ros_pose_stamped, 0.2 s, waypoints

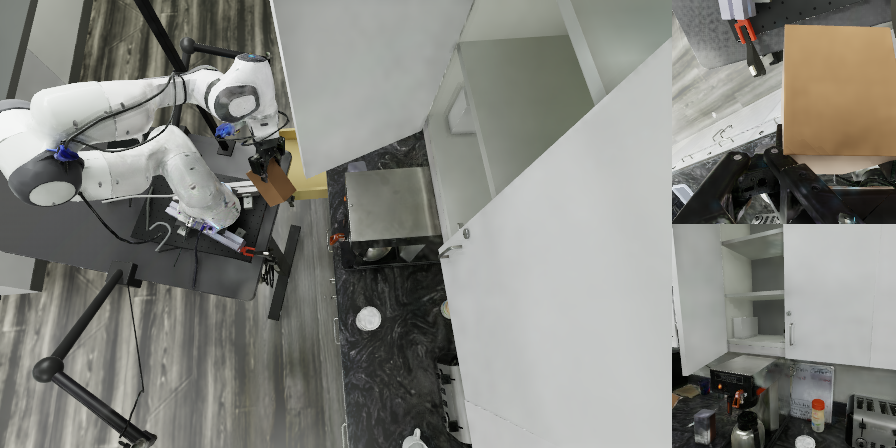R 202 80 443, 8 -43 -90, 33 86 -38, 62. Camera 491 -353 1421, -6 30 -95, 98 19 0
pose: {position: {x: 0.2023, y: 0.0798, z: 0.4434}, orientation: {x: 0.154, y: 0.962, z: -0.210, w: 0.077}}
gripper: {position: 0.0618}

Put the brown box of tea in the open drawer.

pose: {position: {x: 0.2032, y: 0.1256, z: 0.4248}, orientation: {x: 0.154, y: 0.963, z: -0.195, w: 0.108}}
gripper: {position: 0.0621}
